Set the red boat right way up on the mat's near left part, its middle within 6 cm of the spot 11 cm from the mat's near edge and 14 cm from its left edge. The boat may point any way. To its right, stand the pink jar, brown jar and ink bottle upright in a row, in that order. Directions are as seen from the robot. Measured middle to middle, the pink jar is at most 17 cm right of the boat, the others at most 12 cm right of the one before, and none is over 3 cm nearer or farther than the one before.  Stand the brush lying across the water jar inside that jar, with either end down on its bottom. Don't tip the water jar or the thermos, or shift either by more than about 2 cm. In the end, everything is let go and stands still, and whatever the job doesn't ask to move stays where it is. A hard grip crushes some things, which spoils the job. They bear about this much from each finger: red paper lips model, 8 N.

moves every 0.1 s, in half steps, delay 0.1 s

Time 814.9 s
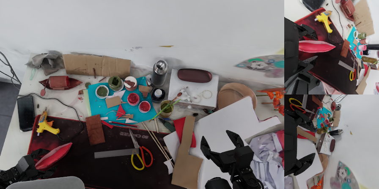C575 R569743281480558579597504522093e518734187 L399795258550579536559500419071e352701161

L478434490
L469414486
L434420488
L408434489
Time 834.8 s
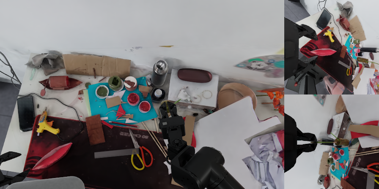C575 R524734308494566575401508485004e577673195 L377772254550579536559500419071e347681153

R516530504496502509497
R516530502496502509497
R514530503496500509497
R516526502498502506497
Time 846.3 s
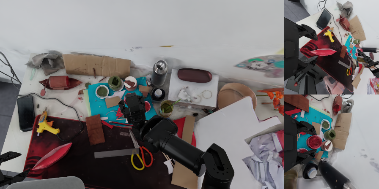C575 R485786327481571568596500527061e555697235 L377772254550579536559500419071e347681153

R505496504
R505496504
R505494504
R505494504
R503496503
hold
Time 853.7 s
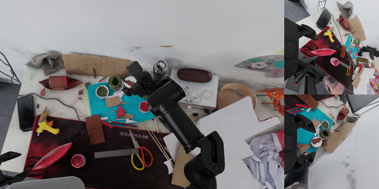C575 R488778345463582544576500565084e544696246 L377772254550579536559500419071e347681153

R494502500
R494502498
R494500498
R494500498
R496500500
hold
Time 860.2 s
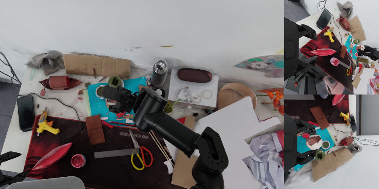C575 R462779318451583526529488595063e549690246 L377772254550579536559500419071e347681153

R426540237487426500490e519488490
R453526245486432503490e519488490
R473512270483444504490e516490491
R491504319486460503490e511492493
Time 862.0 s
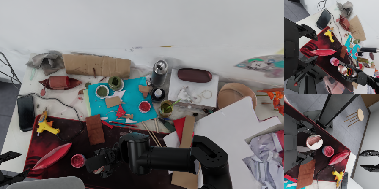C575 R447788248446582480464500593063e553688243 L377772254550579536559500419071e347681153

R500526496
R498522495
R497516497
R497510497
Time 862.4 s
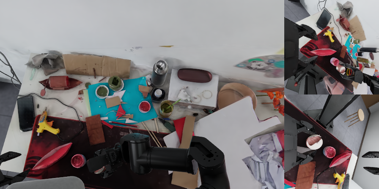C575 R448792247446582479464500593063e552690243 L377772254550579536559500419071e347681153

R496504499500500500519
R497504497500500500519
R497500497498500499516
R499498497498500499507
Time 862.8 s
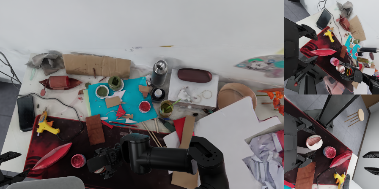C575 R448793247446582479464500593077e552691243 L377772254550579536559500419071e347681153

R502486501
R505476504
R508470507
R509472505
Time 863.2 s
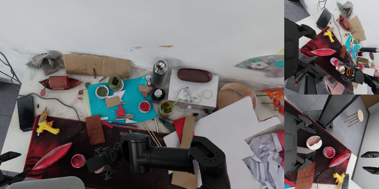C575 R448790247446581478463501593081e553689243 L377772254550579536559500419071e347681153

R509472505
R509472505
R509470505
R507472505
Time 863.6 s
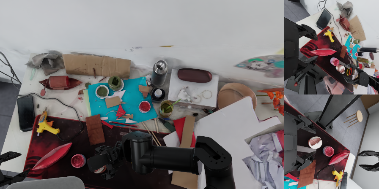C575 R450784248446581478464501593081e555686242 L377772254550579536559500419071e347681153

R507472505500500500464
R509472505500500500464
R509472505503500499471
R507480505501502498488
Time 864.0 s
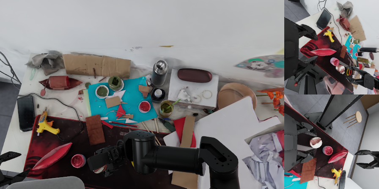C575 R451779248446582478463500593052e557683241 L377772254550579536559500419071e347681153

R502490501
hold
hold
hold
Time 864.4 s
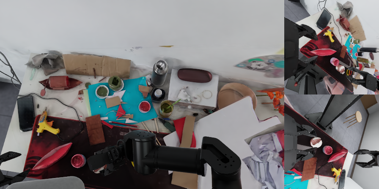C575 R452777249446582479464500593046e558681241 L377772254550579536559500419071e347681153

hold
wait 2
R506504513501502498500e500500500
R521514546502510494500e499498502
R543526591504520489500e499496504
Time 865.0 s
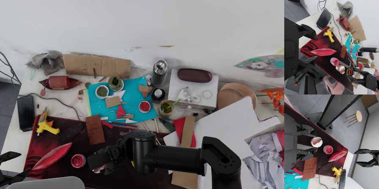C575 R453777251447582480465501594046e558681241 L377772254550579536559500419071e347681153

R565532633505530481500e495496509
R586530663506538479500e491496512
R600520677506544479500e491494512
R622512681504552478500e491494512
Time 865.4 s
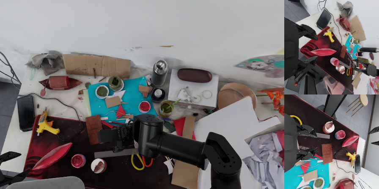C575 R468783278455589494488501599046e557680243 L377772254550579536559500419071e347681153

R629496674503554482500e491492514
R636486660501556485500e491492514
R635476640502556490500e491492512
R625472615500552494500e492492510
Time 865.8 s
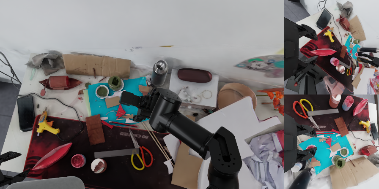C575 R496783312468594510528499596046e555679245 L377772254550579536559500419071e347681153

R611472591499546497500e491494512
R591474566498538499500e492494510
R569480545498530499500e493496508
R535486526499518502500e495498507
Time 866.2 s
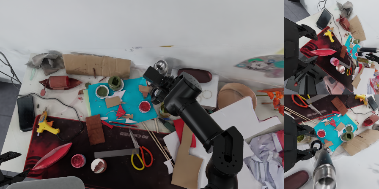C575 R518777329475595518557499582046e554677247 L377772254550579536559500419071e347681153

R509494510e497500503
hold
hold
hold
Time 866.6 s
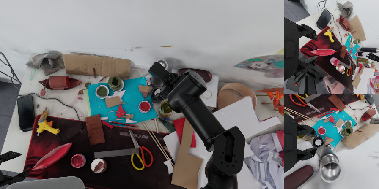C575 R521776331475595519561500579046e554677247 L377772254550579536559500419071e347681153

hold
R497514501
R495526502
R496532500
R497534501499498497500
R497528501
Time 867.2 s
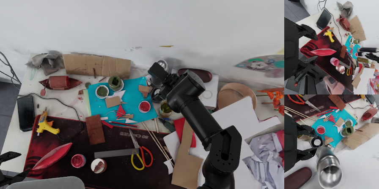C575 R520780332475595519561500579046e552679248 L377772254550579536559500419071e347681153

R494524500
R497524501
R498520499
R499514497
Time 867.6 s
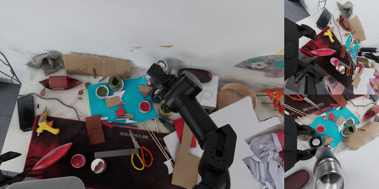C575 R519784332476595519561500580046e550681249 L377772254550579536559500419071e347681153

R498508499500500500474
R498504499500500500474
R498504499500500500480
R501504498500498500488
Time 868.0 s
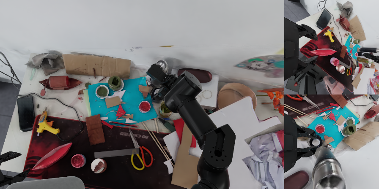C575 R519785333475595519561500579032e550682249 L377772254550579536559500419071e347681153

R501502498500498500488
R500498496498500499488
R498490495
R496482494
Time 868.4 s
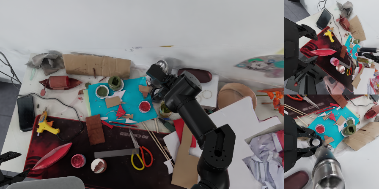C575 R519785332475595518560500580032e550682249 L377772254550579536559500419071e347681153

R494472498
R496466500
R492464504
R493464502
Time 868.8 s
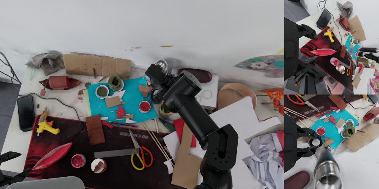C575 R518781330476595517560501580032e551679249 L377772254550579536559500419071e347681153

R493464502
R497470503
R498482506
R502492505
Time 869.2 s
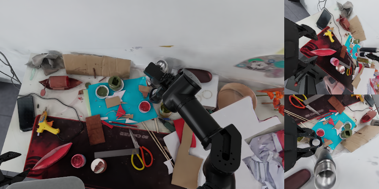C575 R516776330476595517560501580032e553677248 L377772254550579536559500419071e347681153

R502494505
R501494503
R501494503
R500494504
R500494504
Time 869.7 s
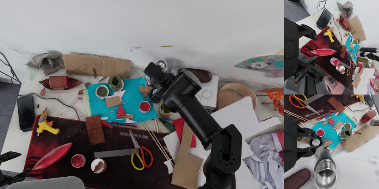C575 R517776330476595518560501580032e553677248 L377772254550579536559500419071e347681153

R501496503
hold
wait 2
R494500498502498501490e503498499
R477498493503492499490e502494501
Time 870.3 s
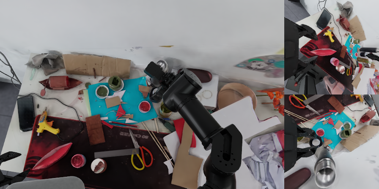C575 R517775330475595518560500580032e553676248 L377772254550579536559500419071e347681153

R454496485504482495490e499490504
R430496471507474494490e500484506
R412498454508468495490e500476506
R401500433506462496490e500472506
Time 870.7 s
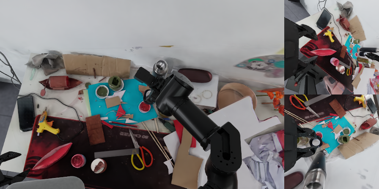C575 R506775326476595519549495587032e553674249 L377772254550579536559500419071e347681153

R402502414504460495490e500470506
R404504391504458495490e500466506
R411506368503456497490e500462504
R424508350499458497490e501462503
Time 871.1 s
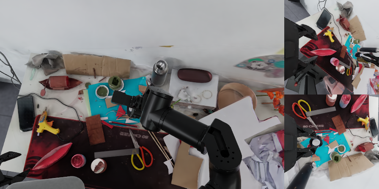C575 R487775307474595515523491597032e554668250 L377772254550579536559500419071e347681153

R440506336496462499490e499464502
R453502331494466500490e500464500
R469498332491468501490e500466500
R481492341491472501490e501468498
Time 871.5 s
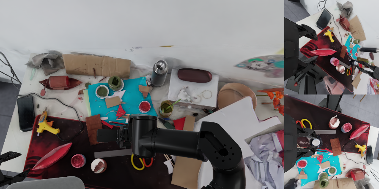C575 R475775275471596506497493600032e554660250 L377772254550579536559500419071e347681153

R491490358491478501490e501472496
R497488382491484501490e501476498
R501488411493490502490e501480498
R501492447495492502490e501488498
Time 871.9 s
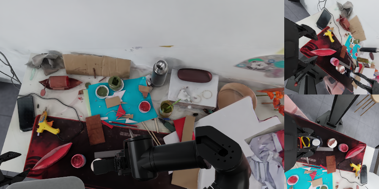C575 R473773248470595496484499599032e554655249 L377772254550579536559500419071e347681153

R500498478e500496500
R500500496
hold
hold
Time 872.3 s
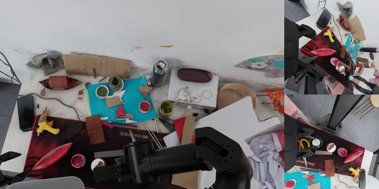C575 R473772244469595494481500598032e554654249 L377772254550579536559500419071e347681153

hold
R501512498
R501524498
R501532496501502498490
R500530494
R501526492
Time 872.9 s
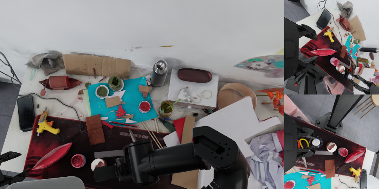C575 R473777244470595495482499598032e554657250 L377772254550579536559500419071e347681153

R500526496
R499518497
R499512497
R499506497500498500514
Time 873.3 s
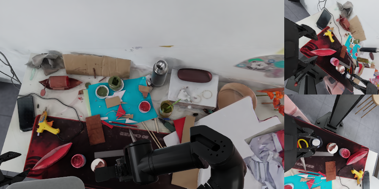C575 R473780244470595495482500598032e553660251 L377772254550579536559500419071e347681153

R499504497500498500514
R499500497499500502511
R500496496499500502505
R505486498
